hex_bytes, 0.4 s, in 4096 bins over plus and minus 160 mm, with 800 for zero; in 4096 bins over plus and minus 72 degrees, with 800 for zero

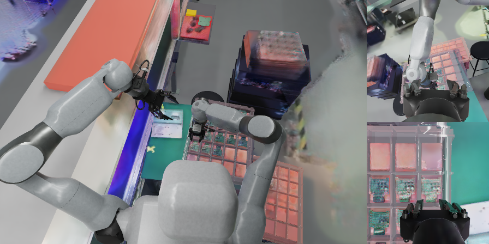R 91 1182 536, -1 100 -9, -98 0 19, 42. L -26 760 479, 66 75 2, -31 30 -90, 73. Camera 1244, 1 87 49, 100 -2 0

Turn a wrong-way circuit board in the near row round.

8167FF73580080080082B8008008008008008002B1
